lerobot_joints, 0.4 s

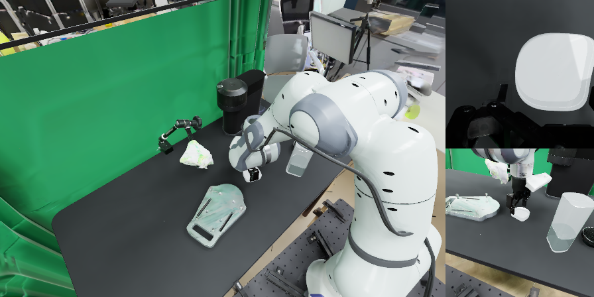R joints -4 29 -5 -133 9 162 -92, 504 -98 20, 1 -1 -100, -96 29 -1, 83. Camera 113 345 879, 52 -39 -76, -60 -80 0
{"j1.pos": -4.1, "j2.pos": 29.2, "j3.pos": -5.4, "j4.pos": -132.6, "j5.pos": 9.5, "j6.pos": 161.7, "j7.pos": -91.5, "grip.pos": 100}

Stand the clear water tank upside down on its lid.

{"j1.pos": 0.5, "j2.pos": 7.0, "j3.pos": -15.7, "j4.pos": -143.9, "j5.pos": -6.9, "j6.pos": 152.3, "j7.pos": -85.6, "grip.pos": 100}
